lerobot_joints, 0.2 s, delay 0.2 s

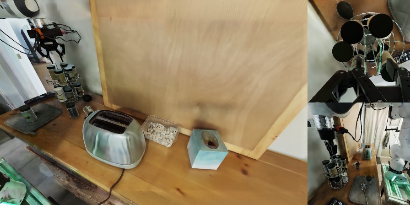R joints 19 6 13 -100 -4 107 -31, 519 297 273, 5 -3 -100, -90 43 -6, 48. Camera 107 -561 542, 74 34 -58, 46 -89 7
{"j1.pos": 18.6, "j2.pos": 5.5, "j3.pos": 12.8, "j4.pos": -99.9, "j5.pos": -4.0, "j6.pos": 106.9, "j7.pos": -31.4, "grip.pos": 55}

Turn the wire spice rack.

{"j1.pos": 18.8, "j2.pos": 7.1, "j3.pos": 12.8, "j4.pos": -99.0, "j5.pos": -5.2, "j6.pos": 106.5, "j7.pos": -32.5, "grip.pos": 56}
